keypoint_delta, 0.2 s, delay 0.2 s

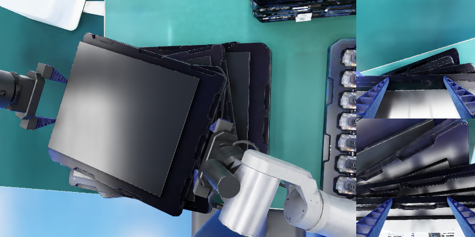R -193 788 -52, -42 90 15, -34 0 -94, 103. L -589 784 72, 23 97 -8, 33 0 94, 103. Camera 924, -31 95 3, 95 31 0

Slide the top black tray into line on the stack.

R505498508489499498502499494 L508501481498499502509498498
